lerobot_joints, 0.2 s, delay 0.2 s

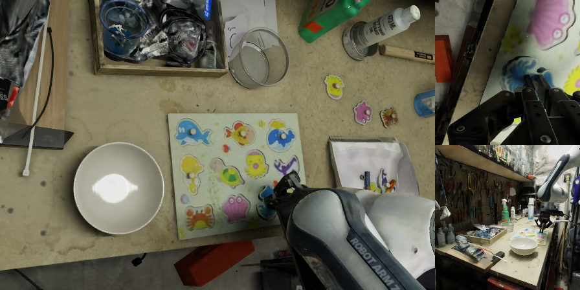R joints -34 10 -1 -137 16 154 18, 438 -293 28, 14 4 -99, 91 39 15, 11. Camera 444 203 715, 13 -48 -87, -6 -88 48
{"j1.pos": -33.5, "j2.pos": 9.8, "j3.pos": -1.3, "j4.pos": -137.2, "j5.pos": 15.5, "j6.pos": 153.7, "j7.pos": 18.0, "grip.pos": 13}

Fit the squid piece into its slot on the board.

{"j1.pos": -33.9, "j2.pos": 9.6, "j3.pos": -1.5, "j4.pos": -137.9, "j5.pos": 15.9, "j6.pos": 154.1, "j7.pos": 17.0, "grip.pos": 0}
